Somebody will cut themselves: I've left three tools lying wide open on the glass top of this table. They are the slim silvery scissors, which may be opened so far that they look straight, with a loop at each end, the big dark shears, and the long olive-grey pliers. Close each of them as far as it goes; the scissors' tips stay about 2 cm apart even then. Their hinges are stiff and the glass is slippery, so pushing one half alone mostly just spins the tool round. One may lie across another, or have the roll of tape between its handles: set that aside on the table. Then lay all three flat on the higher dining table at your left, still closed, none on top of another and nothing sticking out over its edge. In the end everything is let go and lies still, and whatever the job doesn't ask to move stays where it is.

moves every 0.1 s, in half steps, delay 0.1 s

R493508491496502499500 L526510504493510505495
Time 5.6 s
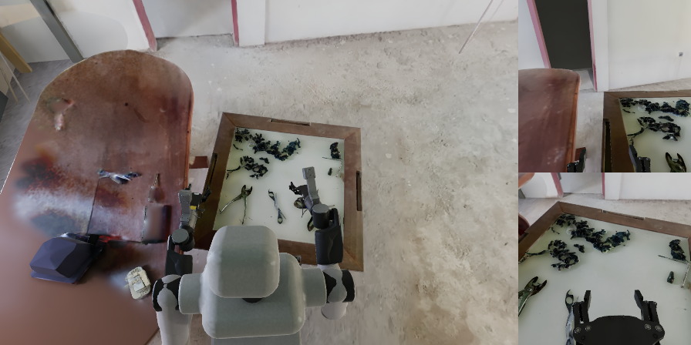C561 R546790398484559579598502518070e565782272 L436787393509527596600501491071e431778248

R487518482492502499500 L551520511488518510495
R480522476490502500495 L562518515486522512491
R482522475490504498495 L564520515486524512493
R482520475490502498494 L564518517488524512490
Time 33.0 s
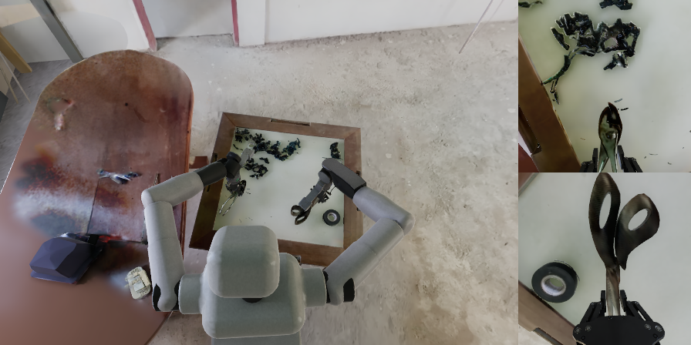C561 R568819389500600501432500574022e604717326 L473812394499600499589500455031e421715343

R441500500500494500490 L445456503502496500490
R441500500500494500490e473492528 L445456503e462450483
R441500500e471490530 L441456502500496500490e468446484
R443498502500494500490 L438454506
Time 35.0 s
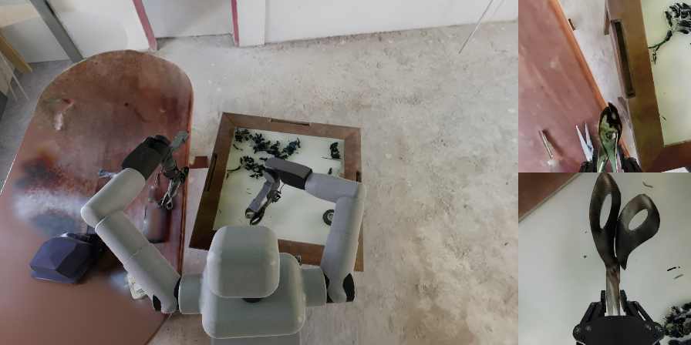C561 R513819389500600500424500565022e572716347 L411789398500600499595500468031e394692325

R441502500500496500490 L427502502500492502490
R443504499 L429502502500494500490
R447506499500496500490 L427504502500494500490
R458512499e456500507 L431510498498494500490
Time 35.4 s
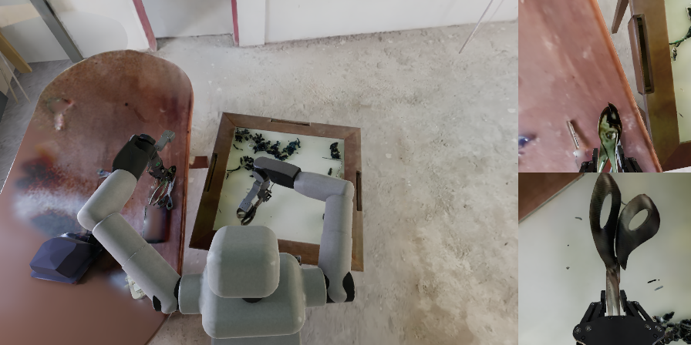C561 R503819390501600500422500563022e563717349 L397789399500600500596500471031e392693323

R464518498e461500505 L437514499498494502490
R482526501 L460530497e492530501
R488534500 L482542499e489538502
R495532495 L499540496
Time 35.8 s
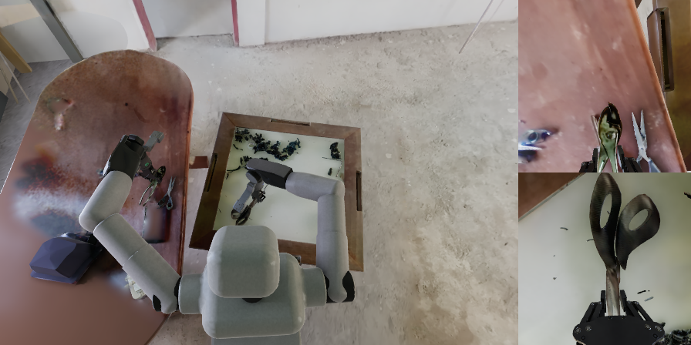C561 R498823390500600500422500563022e556719350 L387792399498600499596501473031e391696324

R496524497 L497528495
R496514499500498500519 L498514498500500500516
R496506497500498500519 L498506498500500498516
R496502497502498500515 L498502498500500500513
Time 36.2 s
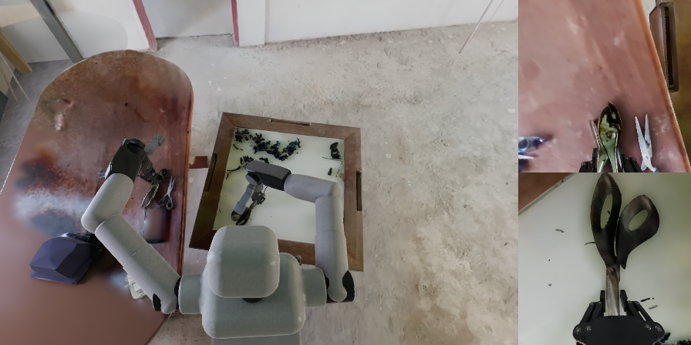C561 R497827390501600500422500562030e555721350 L387796399499600499596500473037e390700324

L497504495
L501504496
L501502496
L499502496
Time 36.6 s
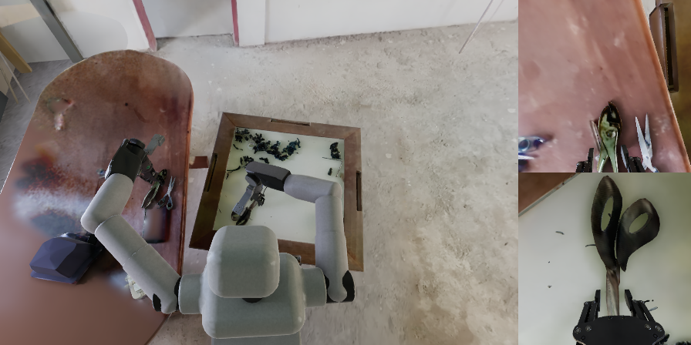C561 R497827389500600501421500562039e555721350 L386796399499600499596501474045e390699324

R500480502 L498482498
R500460502 L498462498
R524452500500500502507 L518456501502502500506
R549456498500500502507 L538462500500504500506
R563460499 L551464500
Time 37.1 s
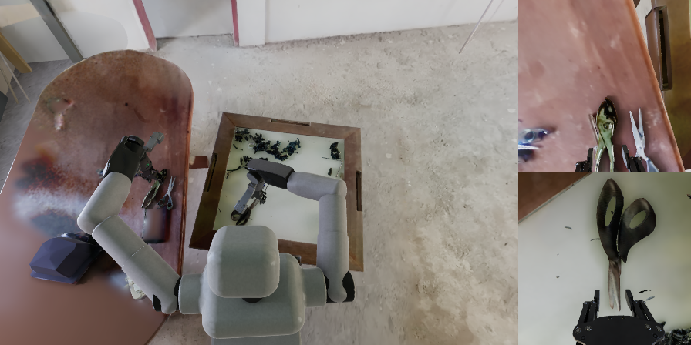C561 R500820389500600501421500562043e559716350 L388790398499600499596501473049e390696323

R543472497 L536474502502504500500
R543472497500500500507e534462492 L532474501502506502505
R554466495500498500506e540456489 L541470497500506500505
R567458501 L547464500500506502500
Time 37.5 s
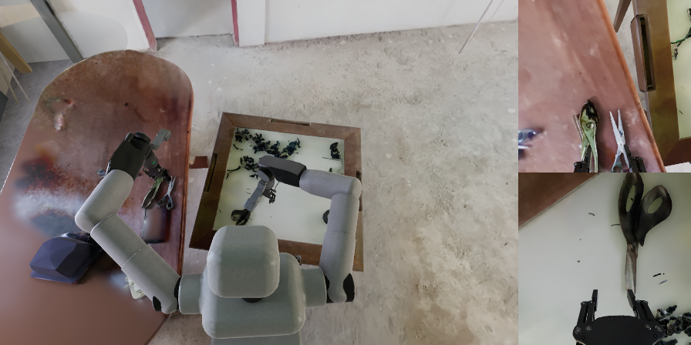C561 R510814389500600500421500562049e569710348 L397785398500600499596499471053e391691322

R545470499 L530474501
R543472497500500500507 L531474499500506502506
R554466495500500500507 L539470497500506502506
R565460499 L549464500502506502500
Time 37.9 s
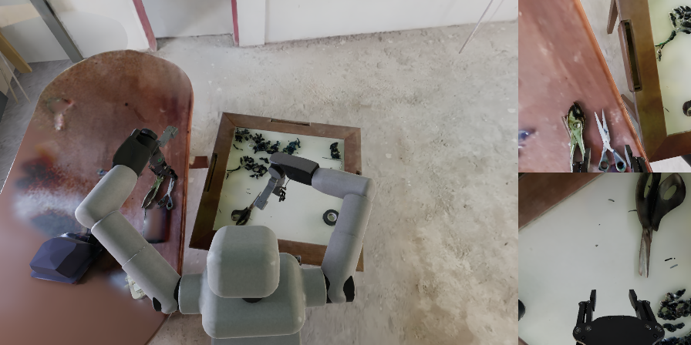C561 R521808388500600501421500561055e577704345 L405779398500600499595499468058e395685323

R543470499e527468482 L530474501
R543472499500500500507e523468482 L531476499500504502505
R553464497500498500507 L539472497500506502505
R561460498 L545466499502508502500
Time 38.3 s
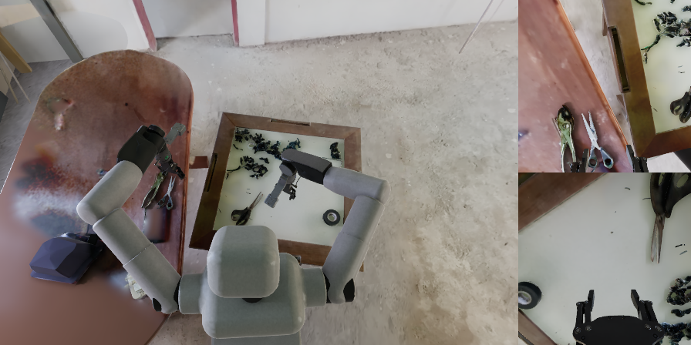C561 R531801388500600501421500561061e585699341 L413774397500600499594499465063e399679323

R545472499 L531474499
R535478498500502500506 L524480500500502502506
R533478495500500500506 L522482500500502502506
R531480497 L522482500
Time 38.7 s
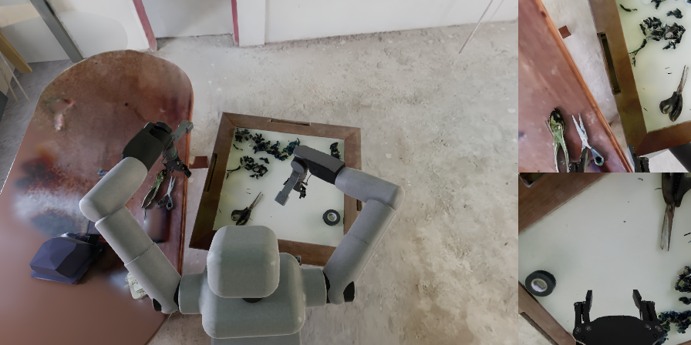C561 R540796388500600501421500562067e591695336 L420769397500600499593499463068e403674323

R525484498e510482488 L518484499500504502500
R519486497e506484491 L514488498
R516488499 L511490498
R513490498 L508492499
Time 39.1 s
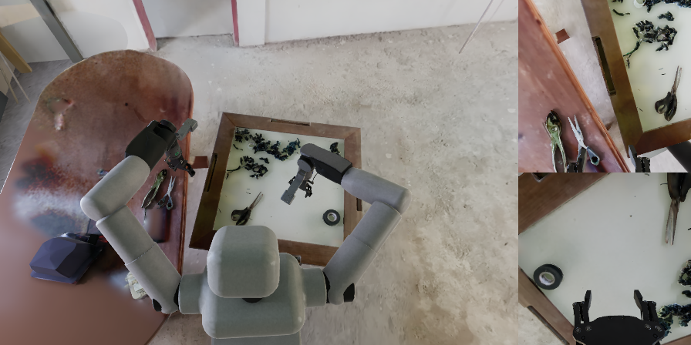C561 R545793388500600501421499562069e594693333 L424766397500600500592500461070e405672323

R513492498 L508492499
R513492498 L510492500
R513492498 L508492499
R509494497 L504494499495502503500
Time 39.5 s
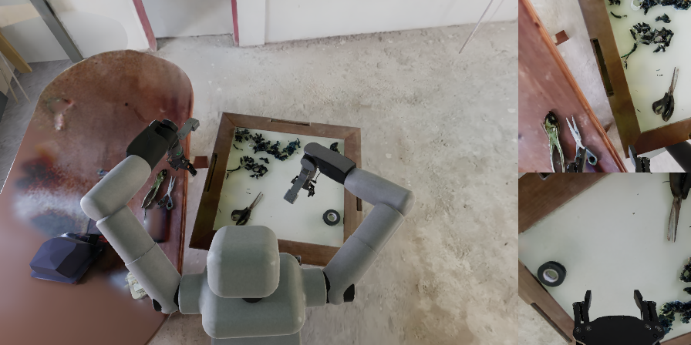C561 R548791387500600501421499562069e596692331 L426765397500600501592500461070e405671323

R504498499 L502496500
hold
hold
hold
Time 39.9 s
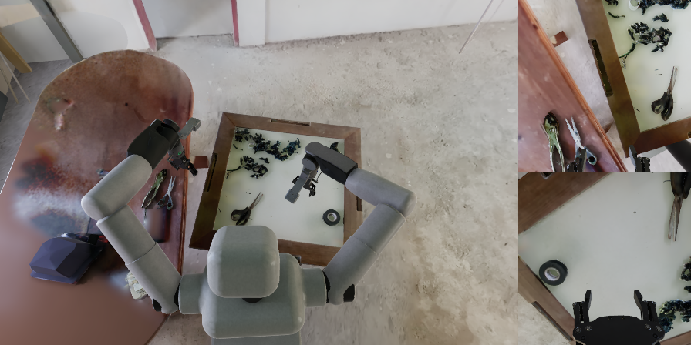C561 R549790387500600501421499562069e596692331 L427765397500600501591500460070e406671323

hold
L504504503500502502500e503502505
L518520511501504504500e511512518
L543542522501510506500e523526534
L571566526501516506500e532542550
L593586526503518507500e541556558
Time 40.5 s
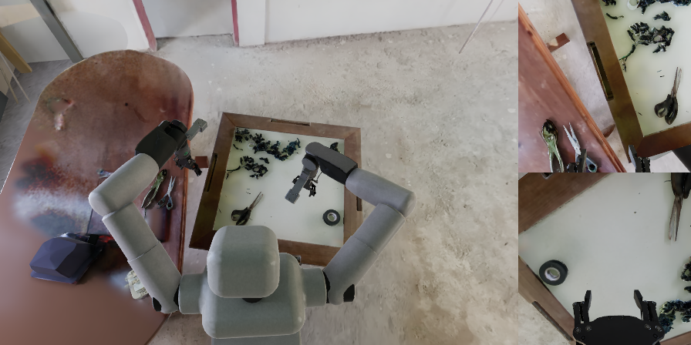C561 R549790387500600501421499562069e596692331 L431770400496600502589505456070e409675327

L615602517501518504500e548570561
L631612506500518502500e554584562
L646620490498516500500e559596557
L653620471497512495500e561602547
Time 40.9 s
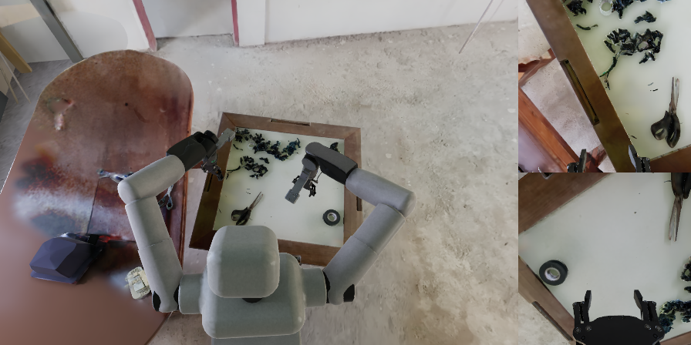C561 R549790387500600501421499562069e596692331 L454789404492600505583510445070e419689339

L654614455495510493500e559604534
L642602443493506491500e555602524
L628588437491504490500e551592513
L606570439491502492500e544578505
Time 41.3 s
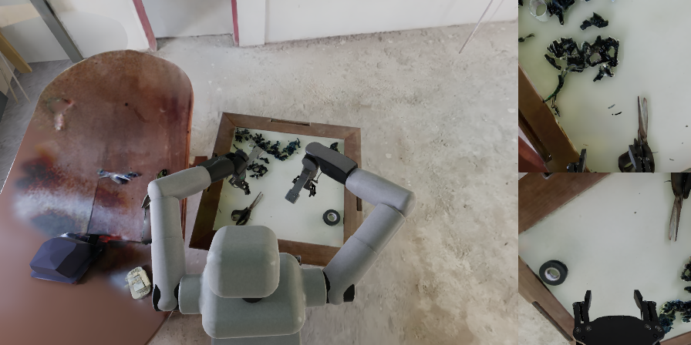C561 R549790387500600501421499562069e596692331 L482811396496600504580506441070e430708345

L580550449493500495500e534560502
L548530466495498495500e520536499
L521512485e506514499
L504502499
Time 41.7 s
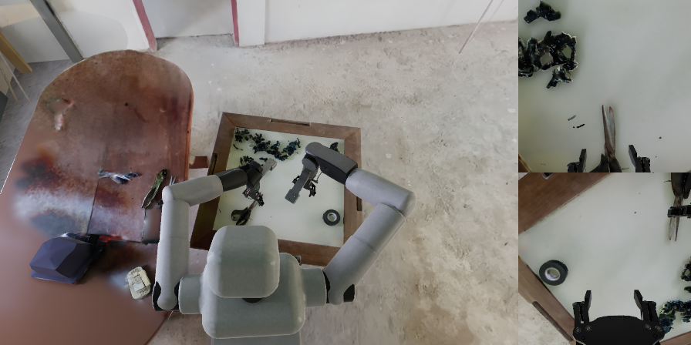C561 R549790387500600501421499562069e596692331 L495819388499600499580501440070e436718346

L502500500
hold
hold
L504522499500502500480
L507544497500502500480
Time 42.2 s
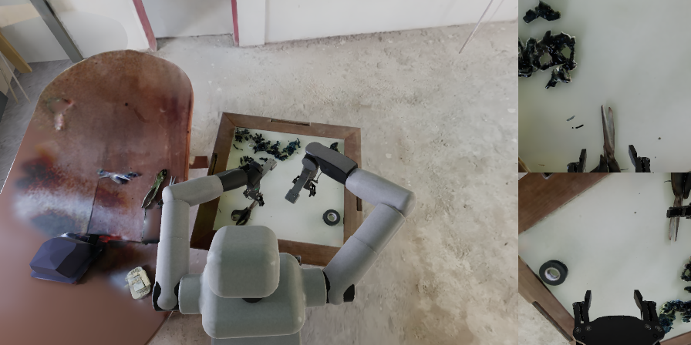C561 R549790387500600501421499562069e596692331 L496820388499600500580501440066e437719346

L507544493498500500488
L501532494
L500518500500500500479
L500510498500500500479
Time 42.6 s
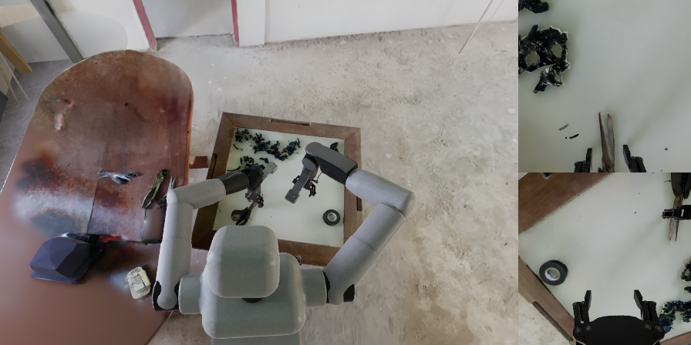C561 R549790387500600501421499562069e596692331 L496827387499600499580500440047e439723345

L500504498500500500460
L500502498500500500468
L500502500500500500481
L498502500500500500481
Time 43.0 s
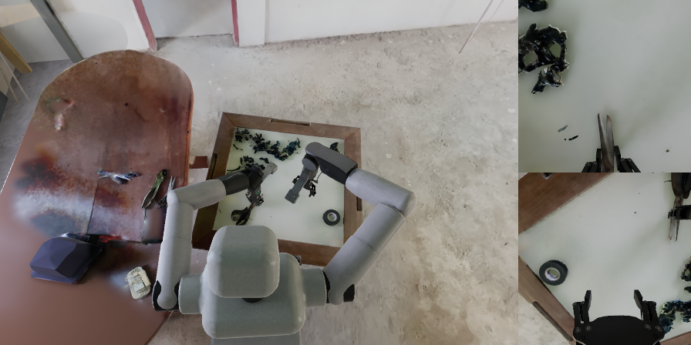C561 R549790387500600501421499562069e596692331 L497827388499600499580500440020e439724345

L500502498500500500481
L500494500
L498486500
L498460502
L497438504
L501454508
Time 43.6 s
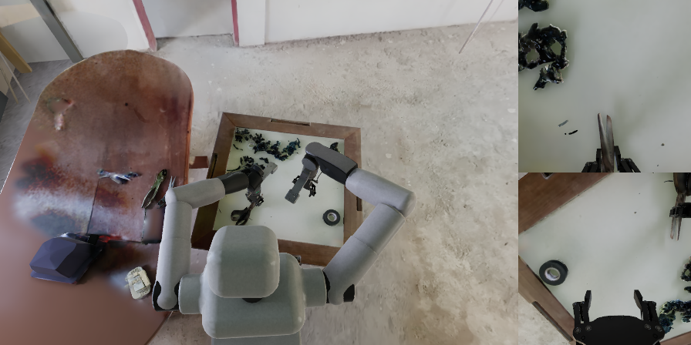C561 R549790387500600501421499562069e596692331 L496823386499600499580500440020e438722346

L499482508
L498496502
L498496502
L498496502
L497496504
hold
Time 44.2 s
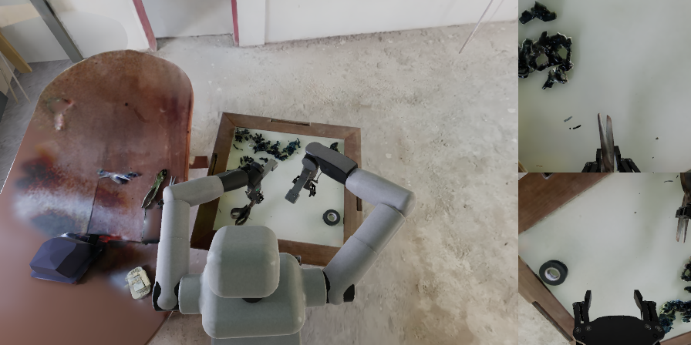C561 R549790387500600501421499562069e596692331 L496819387499600499580500440020e436718346

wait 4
L463472502
L424444503
L403428510
L406426504
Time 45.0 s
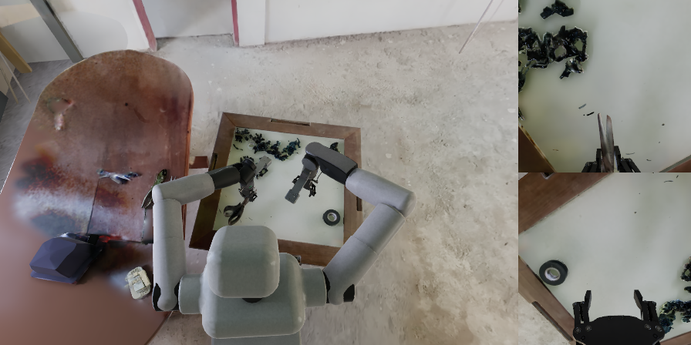C561 R549790387500600501421499562069e596692331 L487812388499600499580500440020e427713345

L410428503e429428474
L410428505e438426469
L401432508
L406440506
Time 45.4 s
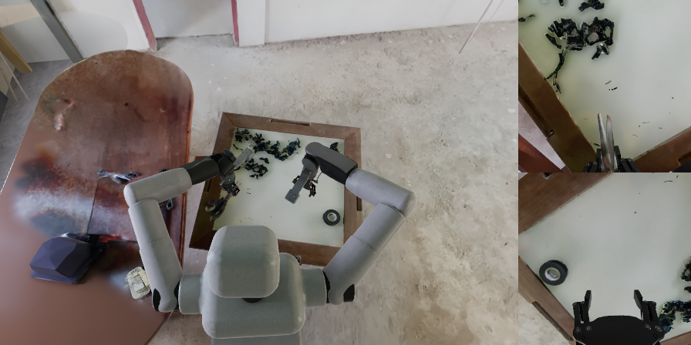C561 R549790387500600501421499562069e596692331 L468798388500600499580500440020e413701339

L418456502
L431470502e470452471
L449484501e489458482
L445490503
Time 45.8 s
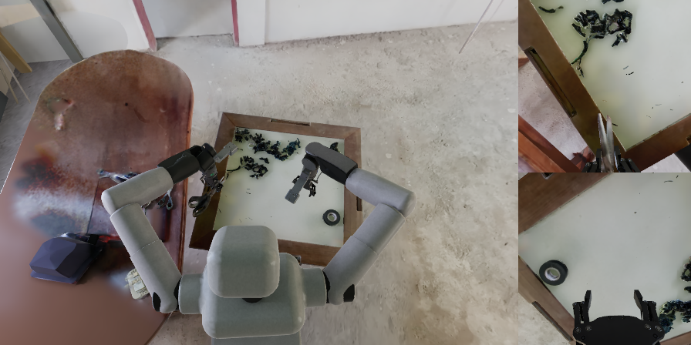C561 R549790387500600501421499562069e596692331 L453790389500600499580499440020e403694333

L435494501
L427498500e472486475
L429500500500500500490e480482476
L427500502
